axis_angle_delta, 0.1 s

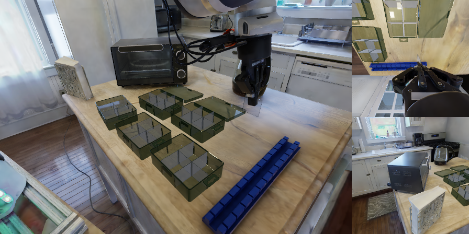R 495 -502 142, -6 -18 -98, 95 -33 0, 2. Camera 9 -560 384, 71 45 -54, 52 -85 -4

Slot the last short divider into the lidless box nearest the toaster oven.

position: -1.8 4.5 0.3; rotation: 0.70 -0.52 -0.49 1.1; gripper: 0.0
